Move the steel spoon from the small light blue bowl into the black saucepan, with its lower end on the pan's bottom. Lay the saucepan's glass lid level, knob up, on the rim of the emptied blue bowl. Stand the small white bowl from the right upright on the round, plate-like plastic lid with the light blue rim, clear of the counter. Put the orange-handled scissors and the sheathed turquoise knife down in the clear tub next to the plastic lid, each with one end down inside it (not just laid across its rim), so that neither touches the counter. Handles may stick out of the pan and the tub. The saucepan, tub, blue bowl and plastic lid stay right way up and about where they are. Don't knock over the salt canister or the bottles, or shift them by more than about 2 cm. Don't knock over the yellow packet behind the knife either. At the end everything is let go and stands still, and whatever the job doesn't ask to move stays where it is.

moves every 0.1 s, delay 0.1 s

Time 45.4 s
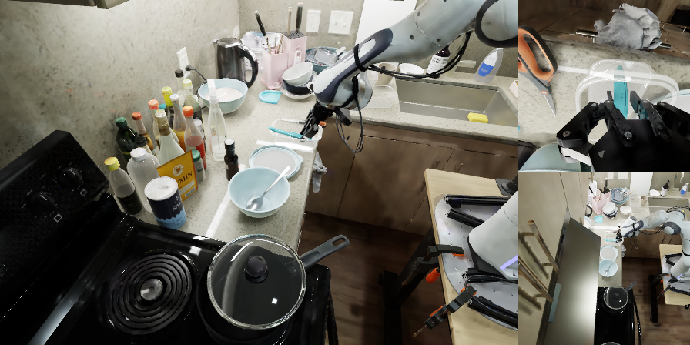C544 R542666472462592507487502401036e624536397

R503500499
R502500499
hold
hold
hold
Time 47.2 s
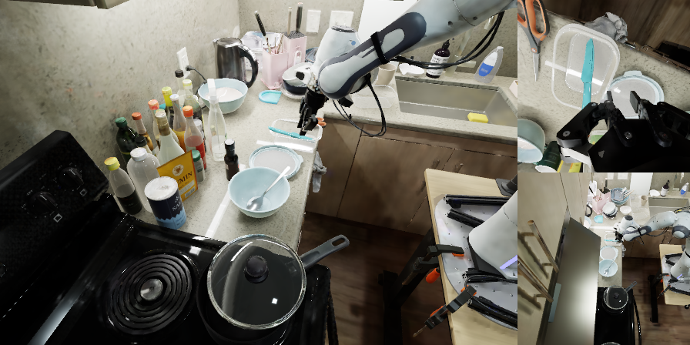C544 R536645450481598508511511401036e627523378

R468497432507481481500
R465495436506480481500
R461494438506480481500
R459495444505481482500
R457499448504482483500
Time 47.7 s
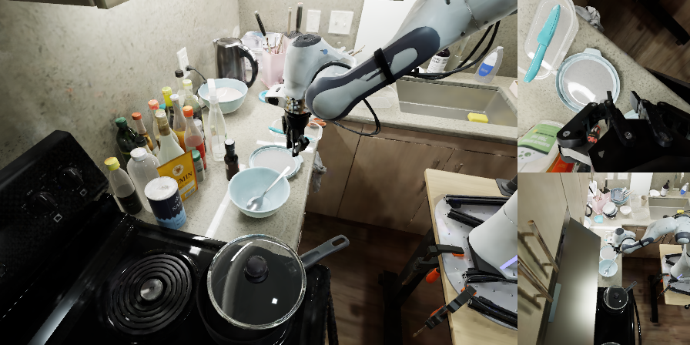C544 R526642419502599511538509408036e622523368

R459503456503484484500
R460506462502485486500
R464507471502488488500
R467508477502489490500
R474508490501492494500
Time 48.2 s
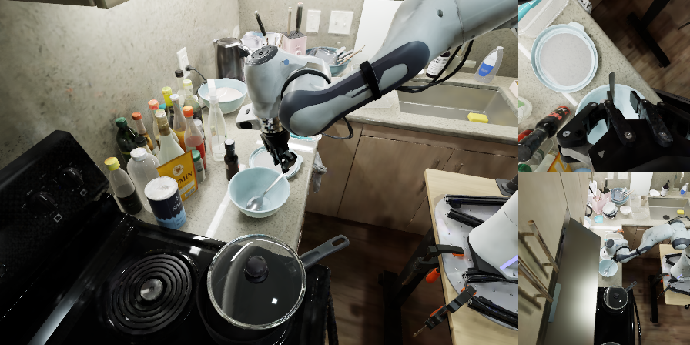C544 R516640399519597514554502416036e613529363

R479508499501494496500
R484507506501495498500
R487506508501496499500
R489506507501496500500
R490506506500496500500
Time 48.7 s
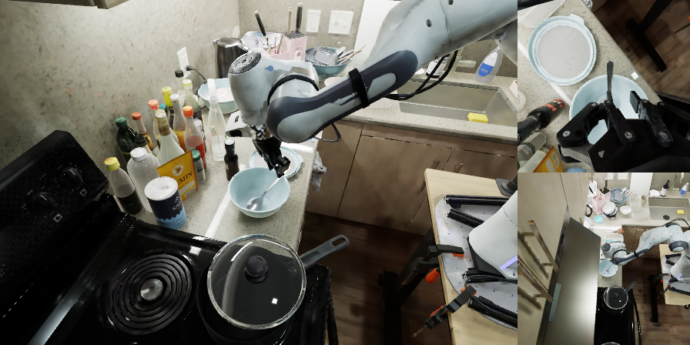C544 R513640396522596515557500418036e608533363

R491506505
R493505503
R495503502
R498501500
hold
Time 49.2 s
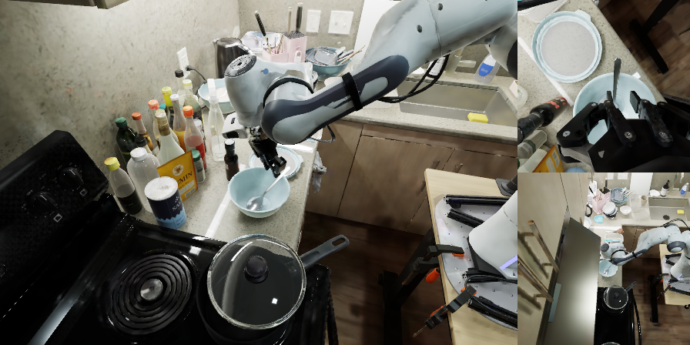C544 R510642398522596516560500420036e606535364

R501498498
R502498499
R502498499
R503499500
R503499500
R502499500
R502499500
R502499500
R502509501500501500500
R502518502500502500500
R502529502
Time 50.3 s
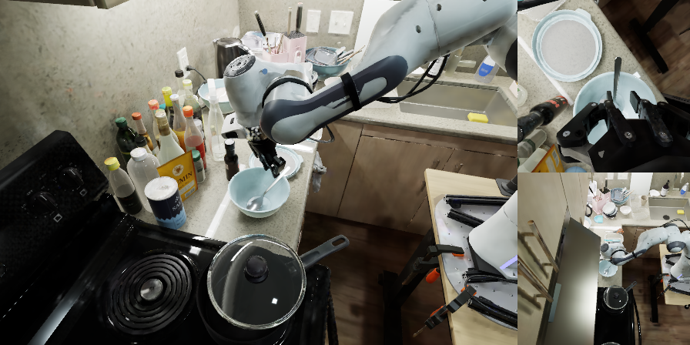C544 R510642398522596516560499420036e606536364

R499537502501503500500
R497539502
R495537501501502502500
R494530502501502502500
R495524502501502502500
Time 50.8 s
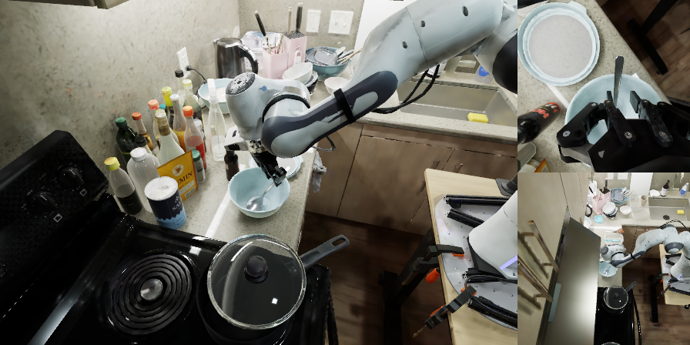C544 R512652398524596515559498419036e603539365

R495519502501502502500
R494518502501502503500
R494514502501502503500
R495511502501502503500
R496509501501502502500
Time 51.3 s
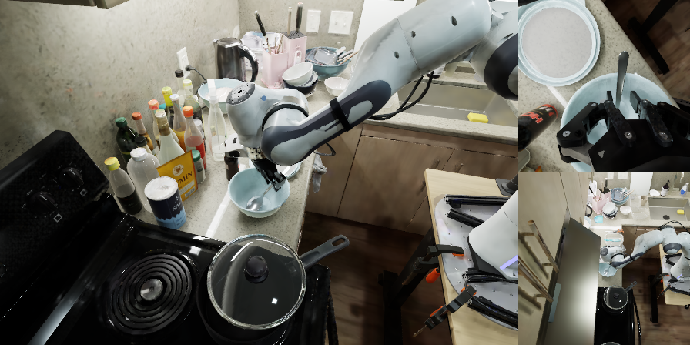C544 R511657398524596515559498419036e602541365

R496507501501502502500
R496507501501502502500
R496507501501502502500
R496507501501501502464
R498505501501501501464
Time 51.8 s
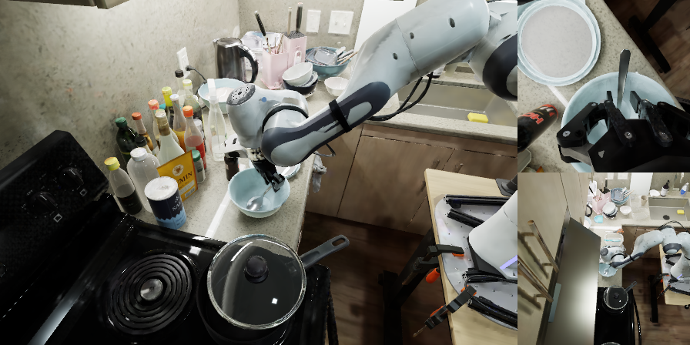C544 R511658398523596515558499419034e602541365

R499503501501500501468
R500500501501500500477
R500499501501500500486
R500498501501500500490
R500498500501500500491
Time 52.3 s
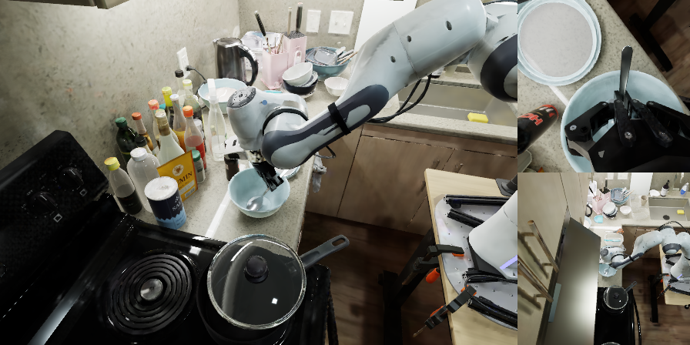C544 R510659398522596515558500418010e601542365

R500498500500500500491
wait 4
R500487499
R500475499
R501459499
R502446499
